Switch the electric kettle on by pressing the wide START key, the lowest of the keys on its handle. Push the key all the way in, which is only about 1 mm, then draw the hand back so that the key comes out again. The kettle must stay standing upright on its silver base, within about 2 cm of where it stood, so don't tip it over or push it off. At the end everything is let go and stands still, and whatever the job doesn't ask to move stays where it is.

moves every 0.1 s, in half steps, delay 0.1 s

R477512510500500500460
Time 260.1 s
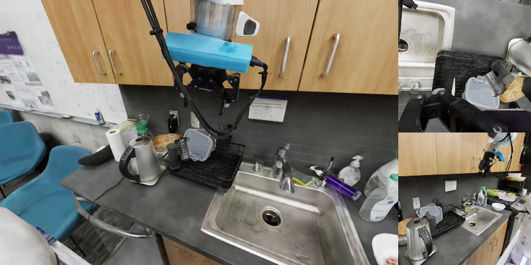C528 R499538345486596524405480525088e426469241

R454526518500500500460
R431536528502502498460
R417540535504504496460
R409540536506504497460
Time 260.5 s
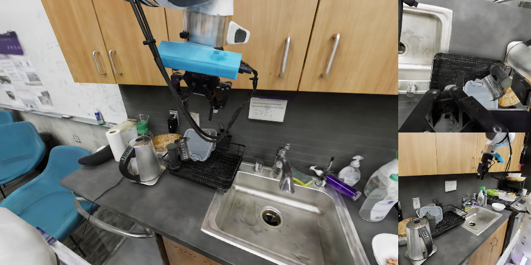C528 R494542347486597522405481525062e425469240

R428526526508504499460
R428524524510504499460
R426524526510506499461
R415530531512506497471
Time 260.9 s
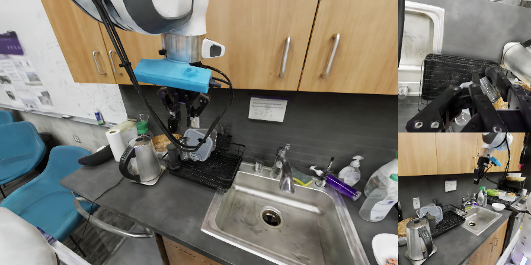C528 R484547351488597522405483525025e423470238

R432524526510506499480
R428526524510506497489
R426526526510508497500
R415530531512508497500
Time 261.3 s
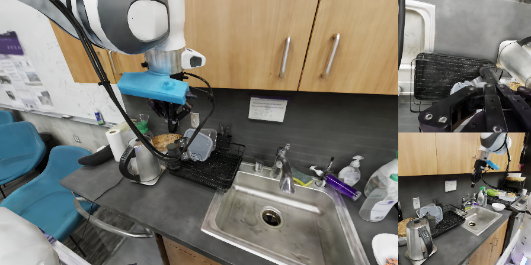C528 R474552355490596525405484525000e421471235

R430522524510506497500
R428524522510506497500
R426526524512506495500
R415530529512508495500
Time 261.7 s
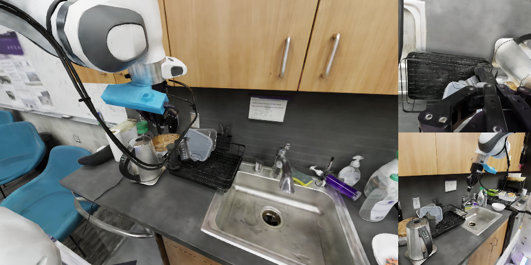C528 R464557358493596527405486526000e419473233

R432524522510506497500
R430526520512508497500
R430526524512508495500
R419530527515508493500
